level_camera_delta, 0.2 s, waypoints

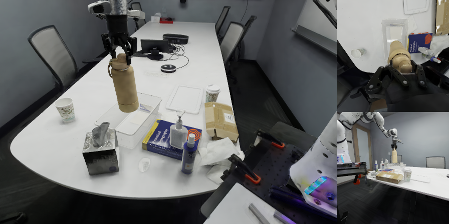R -175 269 713, 0 100 0, 92 0 -40, 65. Camera 641, 2 58 81, 100 -3 0

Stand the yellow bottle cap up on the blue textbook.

R501505501500500499459
